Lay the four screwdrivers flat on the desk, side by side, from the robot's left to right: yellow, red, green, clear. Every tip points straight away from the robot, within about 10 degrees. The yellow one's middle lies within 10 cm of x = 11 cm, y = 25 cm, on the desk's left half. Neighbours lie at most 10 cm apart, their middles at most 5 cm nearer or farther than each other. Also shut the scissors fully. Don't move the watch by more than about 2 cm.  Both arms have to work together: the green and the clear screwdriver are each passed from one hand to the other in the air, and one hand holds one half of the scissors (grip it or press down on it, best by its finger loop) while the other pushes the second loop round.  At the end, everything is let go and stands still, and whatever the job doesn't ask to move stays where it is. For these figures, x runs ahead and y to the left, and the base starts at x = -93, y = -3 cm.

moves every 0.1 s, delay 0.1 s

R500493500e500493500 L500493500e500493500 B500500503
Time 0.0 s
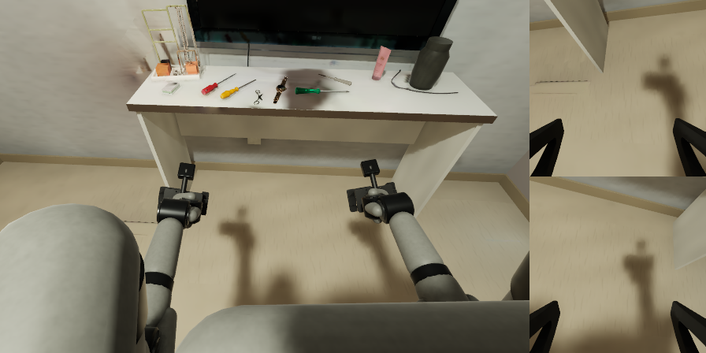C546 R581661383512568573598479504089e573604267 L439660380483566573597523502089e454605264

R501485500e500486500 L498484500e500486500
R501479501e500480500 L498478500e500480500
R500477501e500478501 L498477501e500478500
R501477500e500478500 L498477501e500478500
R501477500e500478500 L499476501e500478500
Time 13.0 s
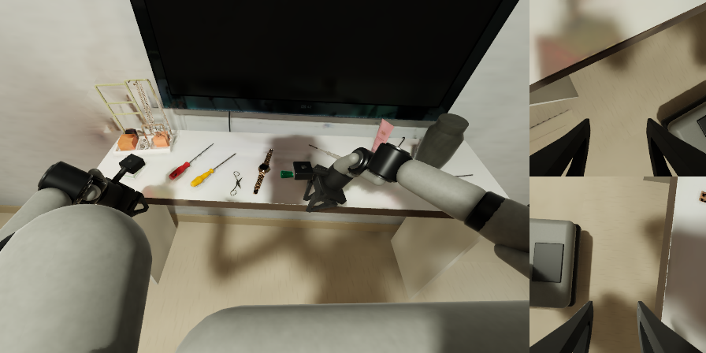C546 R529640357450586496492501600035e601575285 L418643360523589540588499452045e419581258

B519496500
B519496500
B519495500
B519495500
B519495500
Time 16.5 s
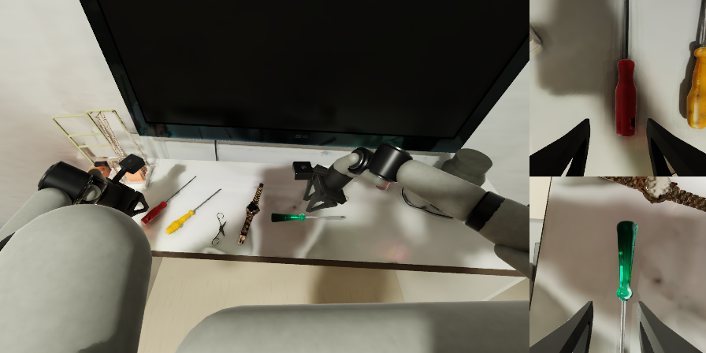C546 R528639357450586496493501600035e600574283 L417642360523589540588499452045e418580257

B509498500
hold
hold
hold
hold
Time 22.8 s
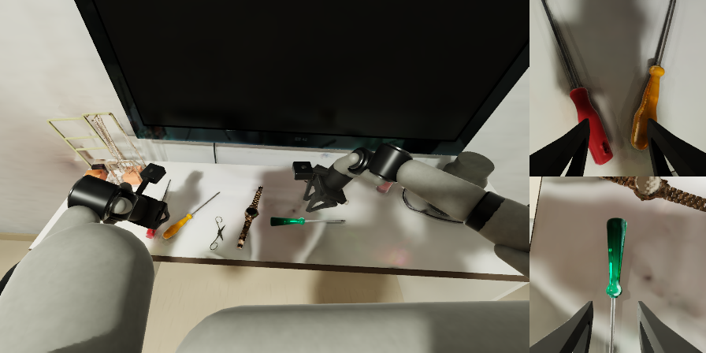C547 R526638352450586496492501600035e598574280 L432642347520588544590501457046e421588245

L514496492499516500500
L511497493499512499500
L508498494499508499500
L505499496499504500500
L503499497
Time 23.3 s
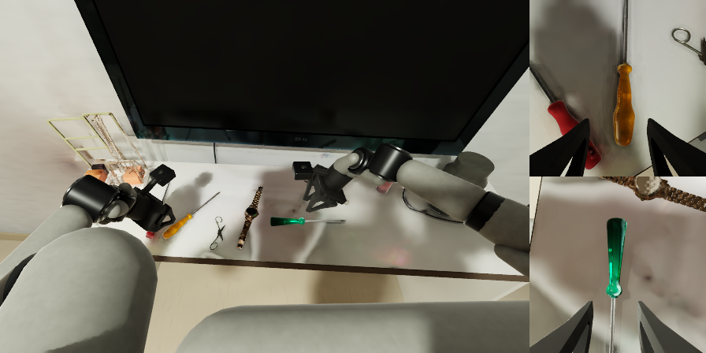C547 R526638352450586496492501600035e598574280 L436641345527588539582501442046e416582244

L502499498
hold
hold
L501499498
hold
hold
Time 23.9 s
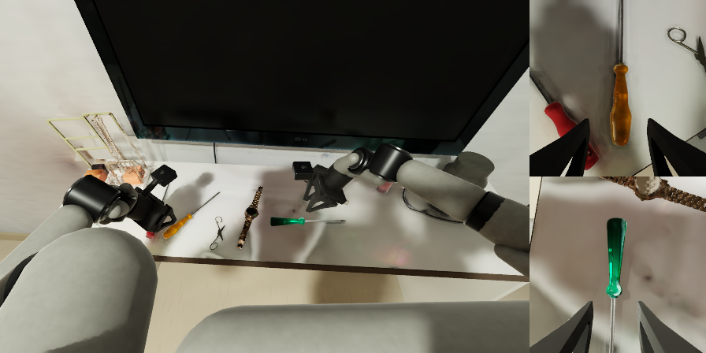C547 R526638352450586496492501600035e598574280 L437641345527588539581500442046e416582244

hold
hold
L503506503
L506512506500501499500
L508521509
L507522513501501500500
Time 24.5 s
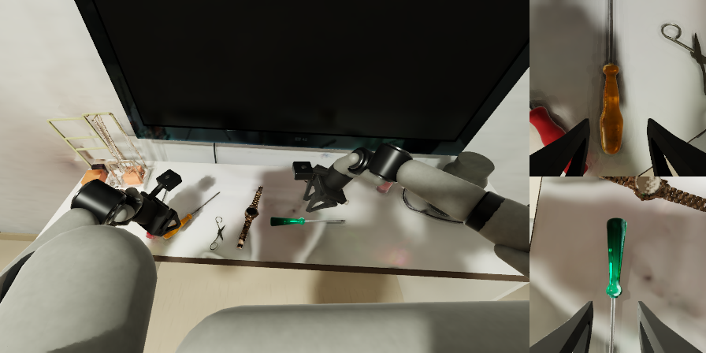C547 R526638352450586496492501600035e598574280 L440647345529589536580498440046e417583245

L505520511
L500516507
L497513505
L498513503
L498507503501499501460
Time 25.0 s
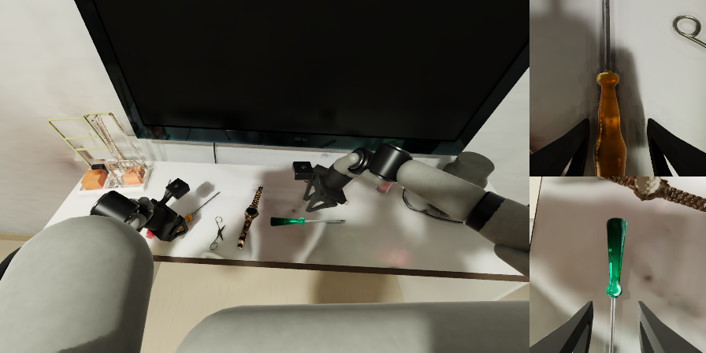C547 R526638352450586496492501600035e598574280 L442656347530588536579498439046e420586248

L498501503501499501460
L499500502501499501468
L499500502500499501479
L499500502500500501479
L498500502501500501479
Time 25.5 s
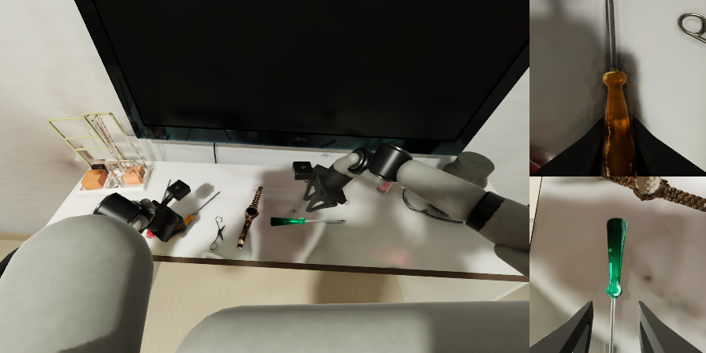C547 R526638352450586496492501600035e598574280 L442657347530588537579499439022e420586248

L498491501
L498482501
L499474501
L499473500
L500483500
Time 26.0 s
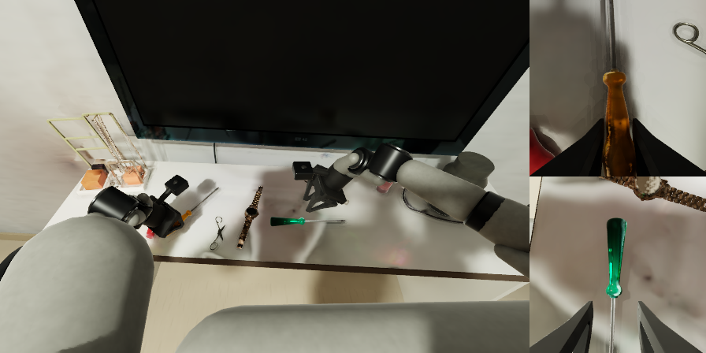C547 R526638352450586496492501600035e598574280 L441649348528588538580501440022e419584248

L501494499
L502499498
L502499498
L502499498
L502499498
L502499499
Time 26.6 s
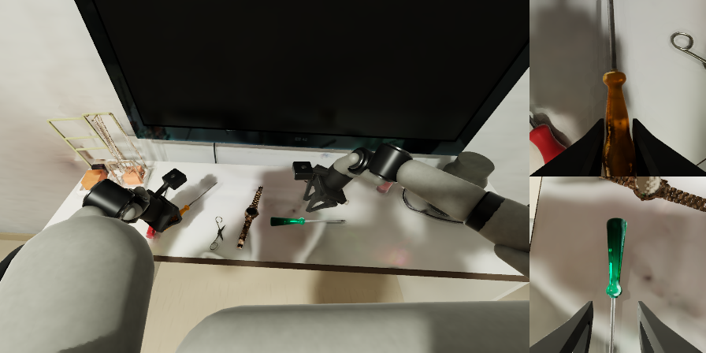C547 R526638352450586496492501600035e598574280 L440647348528588538580501440022e418583248

hold
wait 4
R502509499500501500500 L494499501500496500490
R504519499500502500500 L489499502500493500490
R508533499500503499500 L478498505500488500490
R509543498499504499500 L471498506500483500490
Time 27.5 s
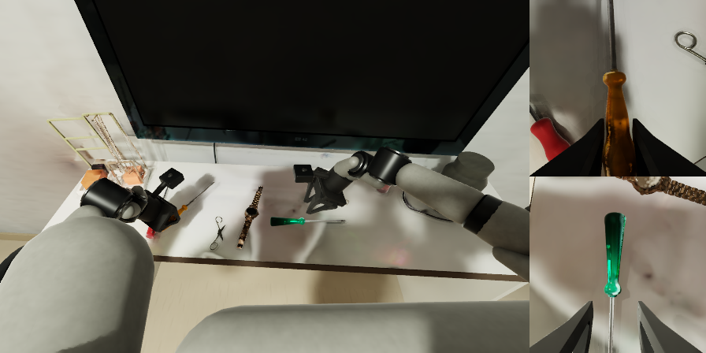C547 R528645352450587497494500600035e597576279 L438647349527588539584499446022e420585248

R506535498499503500500 L464499507501480501490
R501524499 L466500506501480500490
R499510503 L466501506500480500490
R500503505 L466500506500480500490
R501501504 L466499507500480500490
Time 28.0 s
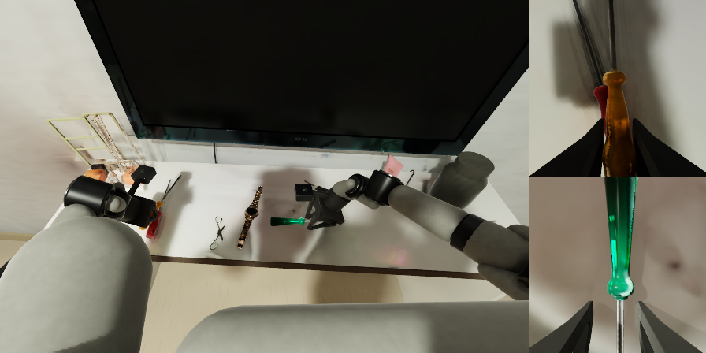C547 R529656351450587496496503600035e594581278 L421648350512589544597498477022e425591249

R502502503 L464495509501480501490
R502503503 L475510507501485501490
R502503502 L485526505501491501490
R501503502501501500465 L493527503501496501490
R502503502501501499465 L498523500
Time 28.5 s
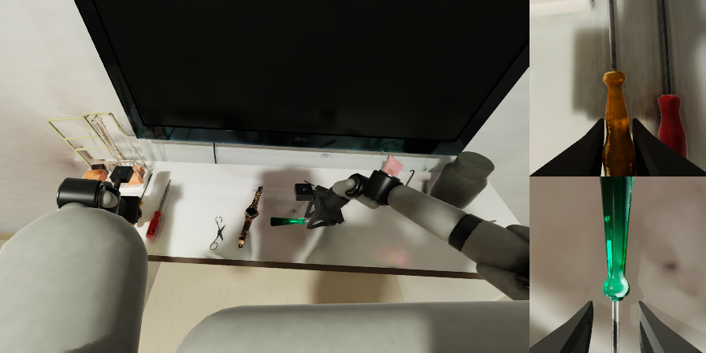C547 R529657352450587497496501600021e594581278 L410654353502588547600498499022e430595253

R502503499500501499479 L497510501500499501520
R502502499 L497502501500499501520
R501502499 L497500500500499502518
R501502499 L497500500
R501501499 L496500500
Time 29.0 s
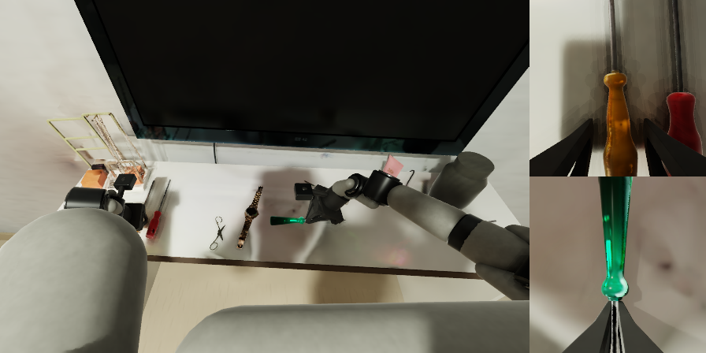C547 R529657352450587498496501600005e594581278 L410657353502588547600498499040e432596253

R501501499 L496500500
hold
R501493499 L499491500
R501484500 L500482500
R497470504504497501496 L512470502500505499507
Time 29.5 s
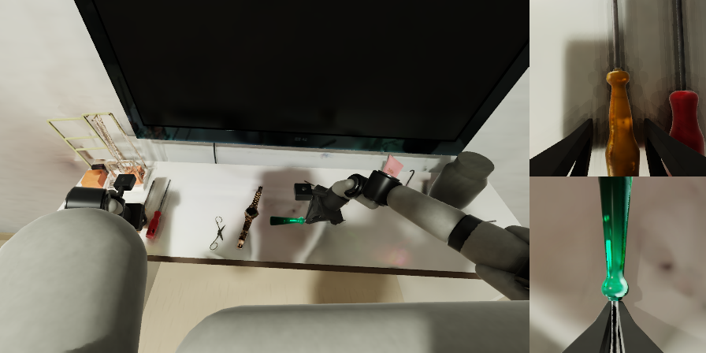C547 R529656352451587498497501600005e594581278 L411655352501589546600499499040e431595253

R494461508508495502496 L520463503500509498507
R491465514512493503496 L535470504499515496505
R490475517515492504496 L544480504498518496500
R490481517516492504496 L549485503497519495500
R492482518517492503496 L548483503497519495500
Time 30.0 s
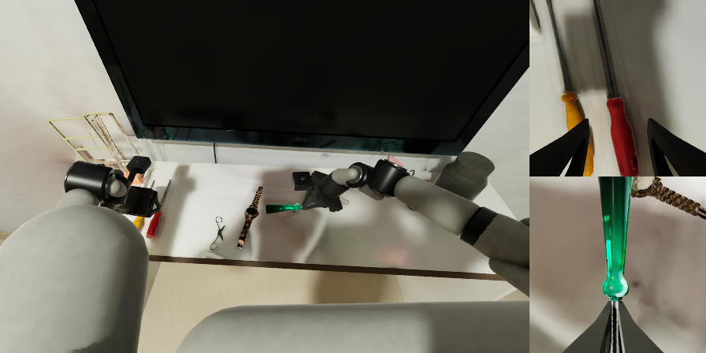C547 R525644357446583509486481597005e597578278 L428643354517589542597494475047e425589255

R490482517517492503496 L546481505498519496500
R489481518517492503496 L547480506499519496500
R490481518516492503496 L547481505499519496500
R489481518516492504496 L546479506499519496500
R488481517515492504496 L546479507499519496500
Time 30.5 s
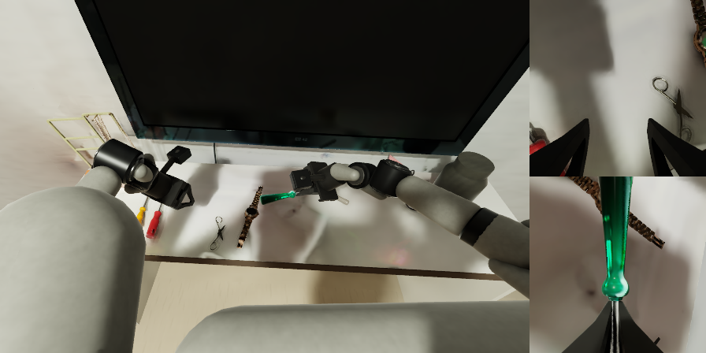C547 R520637364439576524475453585005e597579278 L452636356535589529582485445047e422580263

R489482515514493503496 L544479508499519496500
R492485512511495502496 L543480507499518496500
R494486510508496502496 L545479507499518495500
R497490507504498501496 L548479507499519495500
R498492505 L547480507499519496500
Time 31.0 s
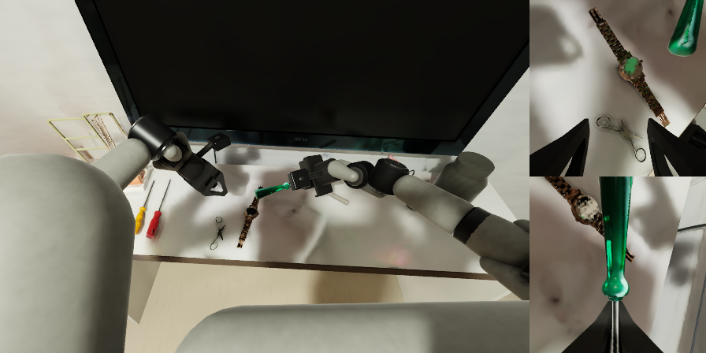C547 R517635368434570529470441575005e595580279 L475628358549586512559478422047e424571274

R499491505 L545480507499517496500
R499491505 L542481507499516496500
R499492505 L531485505499512497500
R499492505 L522489503499509497500
R500493504 L510494501500505498500
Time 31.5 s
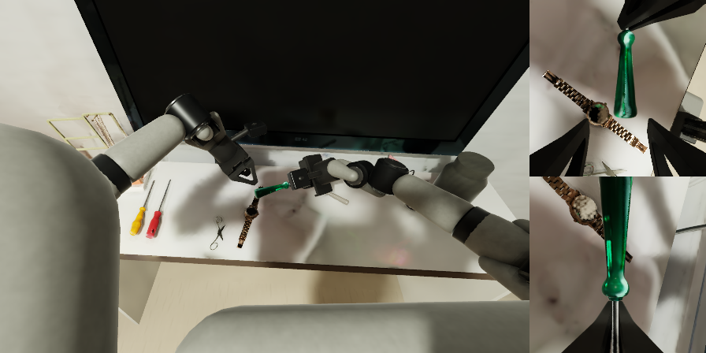C547 R517634368434569529471440575005e595580279 L493621361555584499537474411047e430566284

R500496502 L503498499
R500498500 L501499498
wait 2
L505507498
L510514498
L517521498
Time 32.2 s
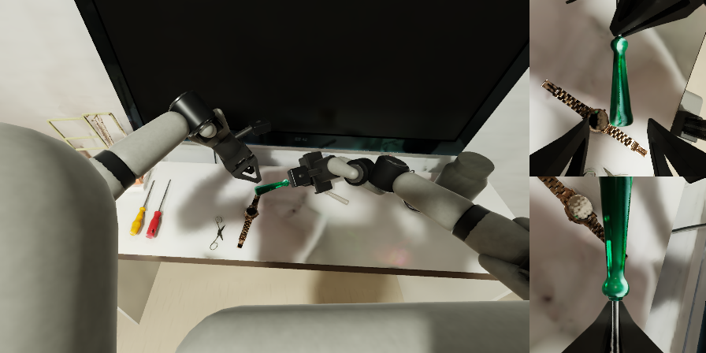C547 R517633369434569530471440574005e595580279 L495622362555583498536474410047e432567286

L519527498
L517522498
L513516499
L506508501500500501460
L502502501500500501460
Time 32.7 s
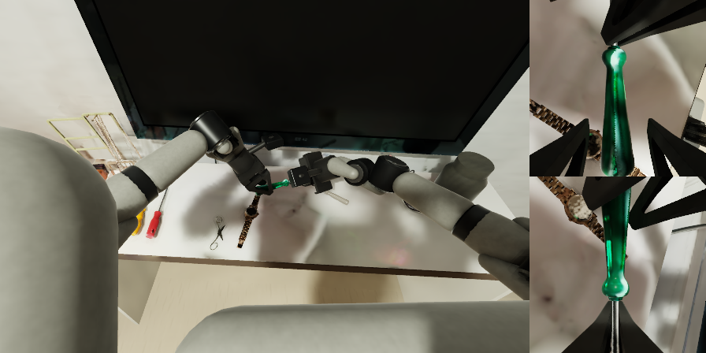C547 R517633369434569530470440574005e595580279 L502632361555583497535474410033e437572286

L501500501500499500467
L501500500500499500478
L501499500500500500478
L500498501500500500478
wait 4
R500499500500500500524
R500499500500500501524
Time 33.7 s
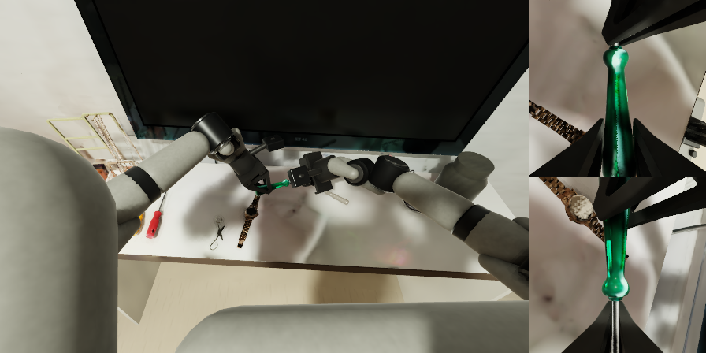C547 R517633369434569530470440574009e595580279 L502632361555584497535474410023e437572287

R500499500500500500518
hold
hold
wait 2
R505493496
R512487494
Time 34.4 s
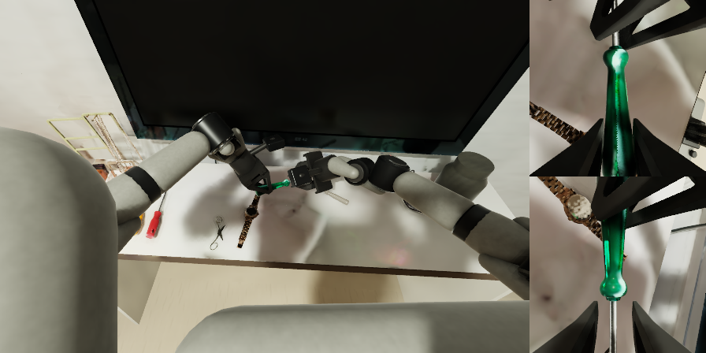C547 R516631369433568530470439574027e596578278 L502632361555583497535474410023e437572287

R524484492498504500500
R534484494495508500500
R530495499491512500509 L490500498500497500490
R522511503488515500509 L480499496501495501490
R516517503487516500505 L463499494502490502490
